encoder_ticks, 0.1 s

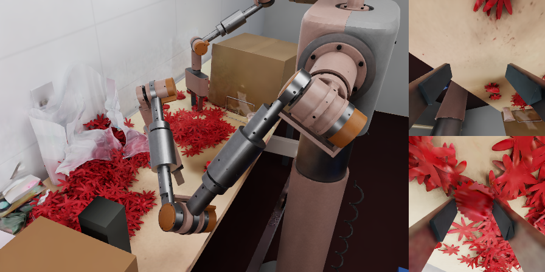R joints -3 83 -36 -53 -68 -60 -19, 601 -300 27, 0 0 -100, -86 52 0, 49. L joints -120 -73 131 -113 -53 116 -116, 395 258 97, -16 -21 -97, 82 -57 -1, 78. Camera -67 999 775, 37 -76 -53, -90 -44 0
2018,2987,1637,1450,1276,1367,1834,49,687,1220,3536,762,1445,3364,729,78

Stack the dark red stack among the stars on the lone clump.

2036,2984,1636,1439,1281,1354,1840,47,687,1220,3536,762,1445,3364,729,78
